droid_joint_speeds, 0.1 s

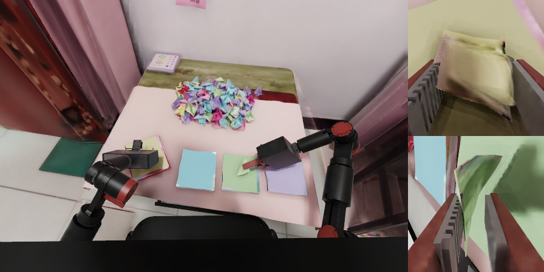R joints 119 -96 -65 -77 34 118 -13, 402 -161 59, -6 77 -64, 11 -63 -77, 13. L joints -79 -102 135 -120 35 85 -29, 467 206 44, 61 -8 -79, -5 -100 6, 39. Torso joints 279. Base. Head 0 56. Camera 111 -3 673, 56 -1 -83, -1 -100 0

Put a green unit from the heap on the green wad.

[-0.01, 0.00, 0.00, -0.01, 0.00, 0.00, 0.00, 0.87, 0.00, 0.00, 0.00, -0.01, 0.01, 0.00, 0.00, 0.45, 0.000, 0.000, 0.000, 0.00, 0.00, 0.00]
